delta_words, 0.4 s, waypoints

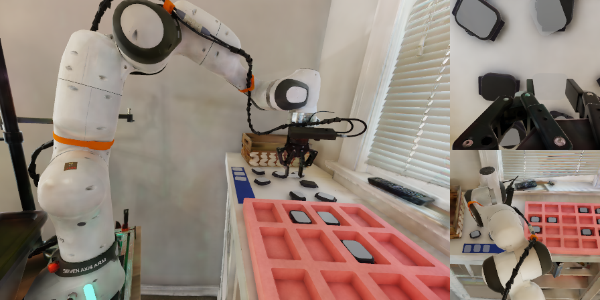R 267 232 608, 3 100 -2, -100 3 8, 42. Camera 286, 2 26 97, 100 -7 0

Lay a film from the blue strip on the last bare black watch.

R right 53 away 13 tipaway 1 cw 2 tipleft 2 close 40
